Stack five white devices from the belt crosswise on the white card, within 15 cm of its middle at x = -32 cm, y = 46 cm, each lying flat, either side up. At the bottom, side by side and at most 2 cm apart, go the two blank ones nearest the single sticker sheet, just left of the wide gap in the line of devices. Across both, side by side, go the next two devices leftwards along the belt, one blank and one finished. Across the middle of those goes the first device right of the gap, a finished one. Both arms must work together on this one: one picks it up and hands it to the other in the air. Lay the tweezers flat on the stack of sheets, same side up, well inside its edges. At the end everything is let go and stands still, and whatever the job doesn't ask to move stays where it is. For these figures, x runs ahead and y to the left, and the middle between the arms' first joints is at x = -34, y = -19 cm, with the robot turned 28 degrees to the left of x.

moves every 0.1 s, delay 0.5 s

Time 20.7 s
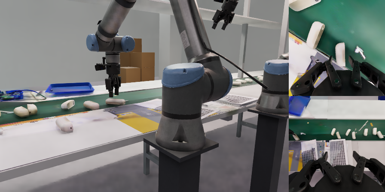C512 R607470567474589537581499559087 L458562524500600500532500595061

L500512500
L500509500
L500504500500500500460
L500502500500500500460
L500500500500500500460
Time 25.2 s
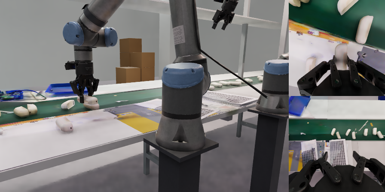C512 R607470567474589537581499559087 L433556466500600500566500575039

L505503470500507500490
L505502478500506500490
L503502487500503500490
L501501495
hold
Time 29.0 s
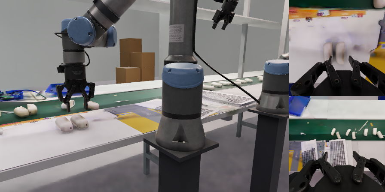C512 R607470567474589537581499559087 L435557438500600500582500558061

L475498576500496500500
L478501597500495500500
L486506610500494500500
L497510614500494499500
L508512608500494499500
L514512589500496500500
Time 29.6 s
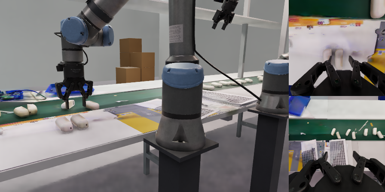C512 R607470567474589537581499559087 L429556452500600500580500560061

L513510559
L507506526
L502502506
hold
hold
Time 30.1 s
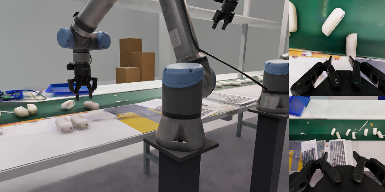C512 R607470567474589537581499559087 L427559501500600500575500567061

hold
L500506500
L500511500
L500516500
L500517500
L500517500
L500517500
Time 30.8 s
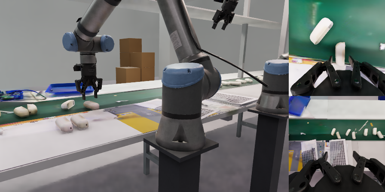C512 R607470567474589537581499559087 L429561507500600500574500567061

L500514499
L500511499
L500505499500499499460
L501503500500500499460
L501501500500500499460
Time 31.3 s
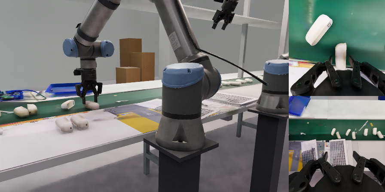C512 R607470567474589537581499559087 L429568507500600500574500567061

L500501500500500500460
L500500500500500500461
L500500500500500500461
L500495500500500500461
L500489500
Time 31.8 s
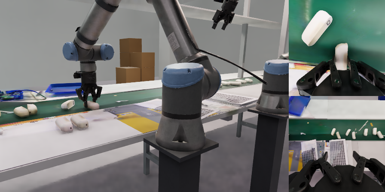C512 R607470567474589537581499559087 L429570507500600500574500567039

L500484500
L499482501
L499482501
L499482501
L500483500
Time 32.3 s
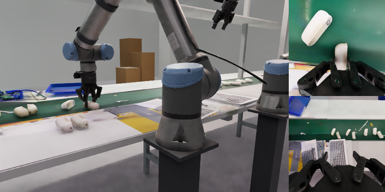C512 R607470567474589537581499559087 L429569507501600500574500567039

L500483500
L499488501
L499493501
L499498501
hold
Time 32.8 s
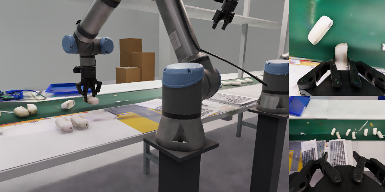C512 R607470567474589537581499559087 L429562507501600500574500567039

hold
L498498494500497500490
L493495477500489500490
L487491452500478500490
L483487429500467500490
L484486412500459500490
L490487402500453500490
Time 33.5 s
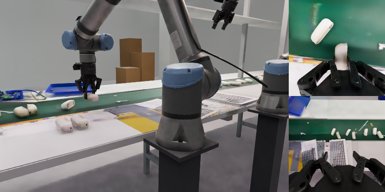C512 R607470567474589537581499559087 L429559507500600500574500568039

L499489397500450500490
L508492400500449501490
L516496408500450501490
L521499420500454500490
L522501435500460500490
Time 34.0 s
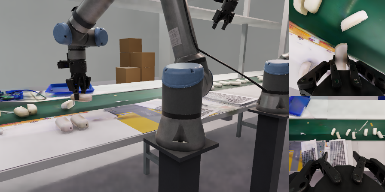C512 R607470567474589537581499559087 L423554475501600500531500595039

L520502452500470500490
L514502472500481500490
L506501487500492500490
L502501497
hold
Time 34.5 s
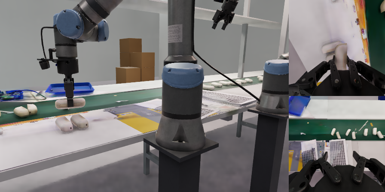C512 R607470567474589537581499559087 L429552435500600500457500590039

hold
hold
hold
L500505500
L500511500
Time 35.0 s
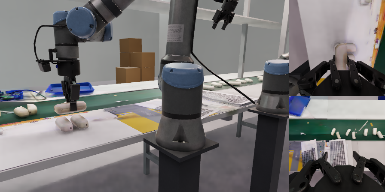C512 R607470567474589537581499559087 L433553428500600500443500582039

L500516500
L500517500
L500511500
L500508500
L500505500
L500505500500500500523
L501502500500500500523
L501501500500500500523
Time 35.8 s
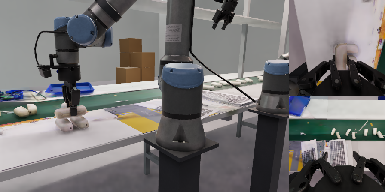C512 R607470567474589537581499559087 L433558428500600500443500582039

L501500500500500500515
L500494500
L500488500
L500484500
L499484500
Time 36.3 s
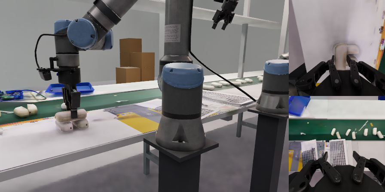C512 R607470567474589537581499559087 L433560428500600500443500582059

L499484500
L499483500
L500483500
L500484500
L500490500
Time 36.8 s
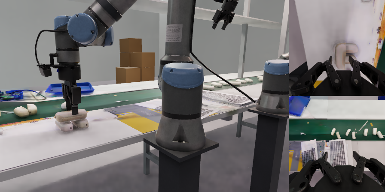C512 R607470567474589537581499559087 L433555428500600500443500582062

L499495500
hold
hold
hold
hold
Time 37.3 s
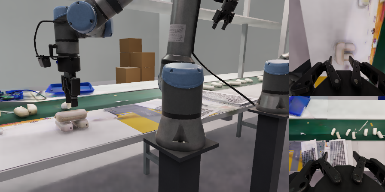C512 R607470567474589537581499559087 L433548428500600500443500582062

L499500501500501500500
L496499504500504500500
L491498508500510500500
L485497513500516500500
L480497518500521500500
L476497524500524500500
L473497529500528499500
L472497534500532499500
L470499538500535500500
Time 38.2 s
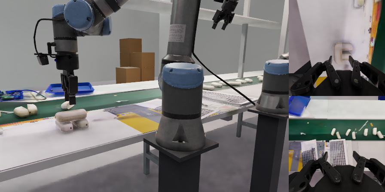C512 R607470567474589537581499559087 L430547430500600500452500588062

L470501543500537500500
L469503547500539500500
L471504552500541500500
L473507555500541500500
L476509558500541500500
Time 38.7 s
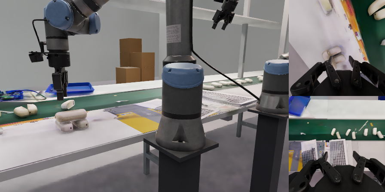C512 R607470567474589537581499559087 L418546444500600500495500600062

L479511559500541500500
L482513560500540500500
L486515560500539500500
L489516558500537500500
L493516555500535500500
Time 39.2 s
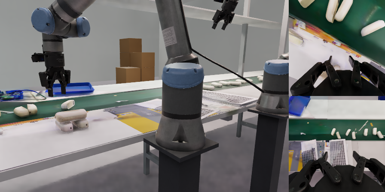C512 R607470567474589537581499559087 L405548467500600500555500583062

L496516551500531500500
L498515547500528499500
L500514540500524499500
L501511533500519500500
L502509524500514500500
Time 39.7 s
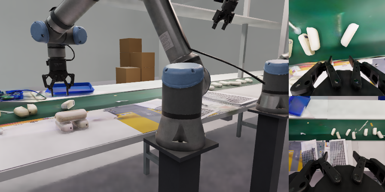C512 R607470567474589537581499559087 L398554493500600500593500537062

L501505515500509500500
L500503507500504500500
L501502502
hold
hold
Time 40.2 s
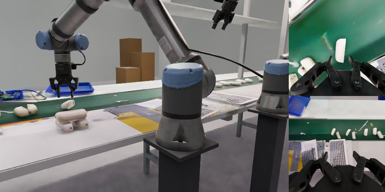C512 R607470567474589537581499559087 L398560511500600500600500502062

hold
hold
L500505500
L500509500
L500513500
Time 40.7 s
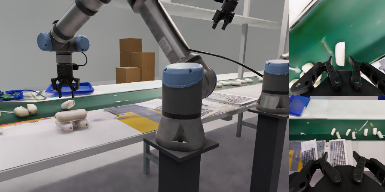C512 R607470567474589537581499559087 L398561512500600500600500498062

L500513500
L499513500500499500500
L499513500
L500513500
L500513500
L500510500
L500509500
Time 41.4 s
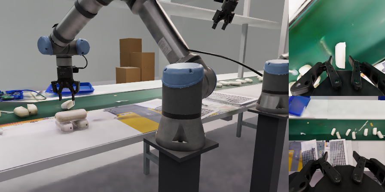C512 R607470567474589537581499559087 L398565513500600500600500498062

L500505499500500500460
L500503499500500500460
L500500500500500500460
L500499500500500500460
L501497499500500500461
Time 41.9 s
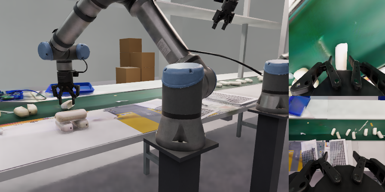C512 R607470567474589537581499559087 L398570513500600500600500499062

L500497500500500500461
L500492500500500500461
L499487500
L499482500
L499481500
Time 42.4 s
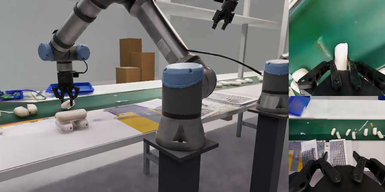C512 R607470567474589537581499559087 L398571512500600500600500499039

L499481500
L499482501
L499482501
L499482500
L499487500
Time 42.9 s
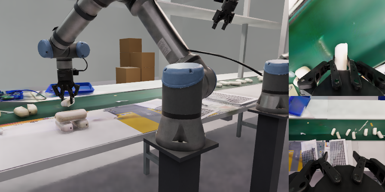C512 R607470567474589537581499559087 L398566512500600500600500499039

L499493500
L499497501
L499498500
L499498500
hold
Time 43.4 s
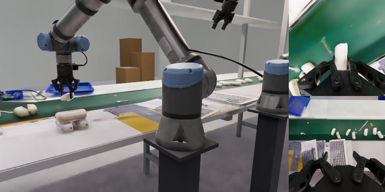C512 R607470567474589537581499559087 L398559512500600500600500499039

L500498499500499500490
L500498495500496500490
L500496488500491500490
L500495481500487500490
L500493475500482500490
L501492470500479500490
L502491465500475500490
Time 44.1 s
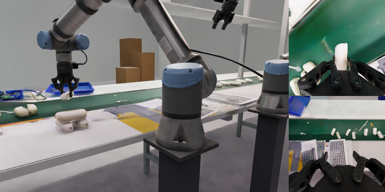C512 R607470567474589537581499559087 L398558512500600500600500500039

L504491462500472500490
L505491459500469500490
L507491457500467500490
L509491455500465500490
L512491453500463500490
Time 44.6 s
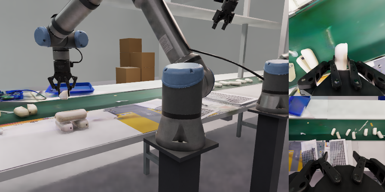C512 R607470567474589537581499559087 L398555501500600500596500528039

L514492453500463500490
L516493453500462500490
L518495455500462500490
L519496456500462500490
L520497459500463500490
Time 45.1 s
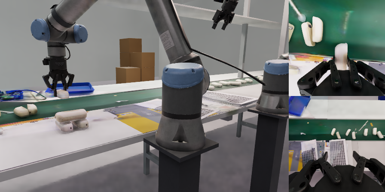C512 R607470567474589537581499559087 L402551481500600500568500573039

L521498461500464500490
L522499464500466500490
L522500467500468500490
L521501470500470500490
L519502474500472500490
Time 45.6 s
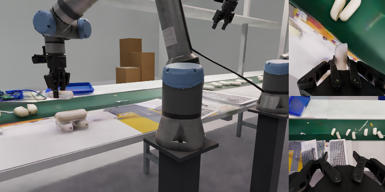C512 R607470567474589537581499559087 L410548460500600500515500599039

L517503477500475500490
L516503481500479500490
L513502485500483500490
L510501490500488500490
L505501494500493500490
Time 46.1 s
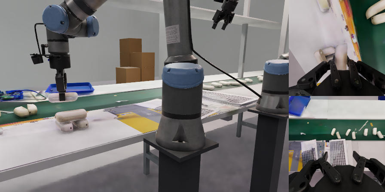C512 R607470567474589537581499559087 L419548446500600500466500594039

L503501497
hold
hold
hold
hold
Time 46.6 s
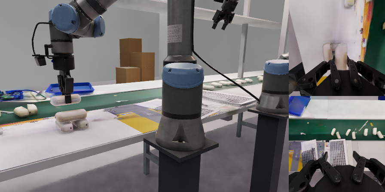C512 R607470567474589537581499559087 L425549439500600500443500582039

R496502503
R485508512500502500500
R470518526500504500500
R455531538500506500500
R444544547500507500500
R437557552500509500500
R435570554500510500500
R437583552500510500500
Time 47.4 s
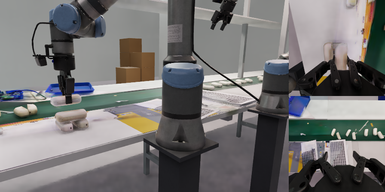C512 R602472571475589538582499557087 L425549439500600500443500582039

R442593549500510500500
R450599543500510500500
R459600535500510500500
R469597527500510500500
R478589520501509501500
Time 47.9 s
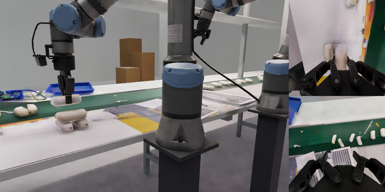C512 R575499594480589541589499545087 L425549439500600500443500582039

R486577514501507501500
R492559508501505500500
R496537504500503500500
R499516502
R500505501
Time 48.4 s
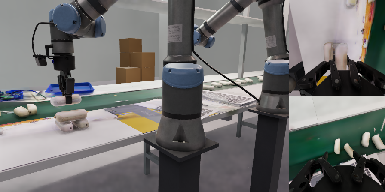C512 R557542610486589544595500531087 L425549439500600500443500582039

R501501500
hold
hold
hold
R500505500500500500474
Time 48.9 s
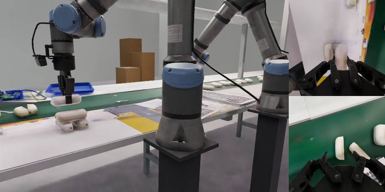C512 R554558612487588545596500526087 L425549439500600500443500582039

R500510499500501500474
R500515499500501500476 L500505500
R500515499500501500492 L500510500
R500515500 L500514500
R500515500 L500513500
R500515500 L500513500
R500515500 L500513500
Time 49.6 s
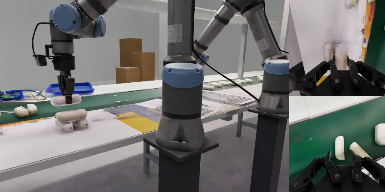C512 R555561612488588545597500526061 L425549439500600500443500582039

R500513500 L500514500
R500510499 L500514500
R500505499500500499460 L500511500
R500502500500500499460 L500508500
R500501500500500500460 L499504501500500500514
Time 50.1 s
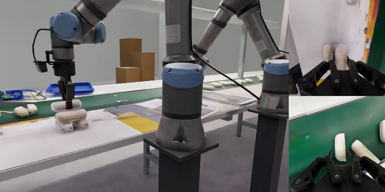C512 R554568612488588545597500526061 L425555439500600500443500582039

R500500500500500500460 L499502501500500500506
R500500500500500500461 L499500501500500500506
R500500500500500500461
R500494500500500500461 L499493501
R500489500 L500488501
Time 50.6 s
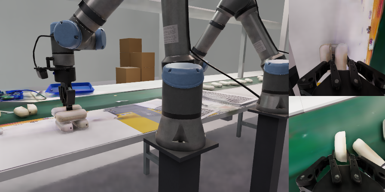C512 R554570612488588545597500526039 L425560439500600500443500582039

R500484500 L500484501
R499483501 L500484501
R499482501 L499483500
R499482500 L500483500
R499482500 L500483500500500501516
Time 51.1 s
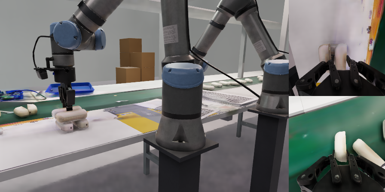C512 R555569612488588545597500526039 L425559439501600500443500582045

R499483500 L500483500500500500516
R499489501 L499489500500500500515
R499494501 L499495500
R499498500
hold
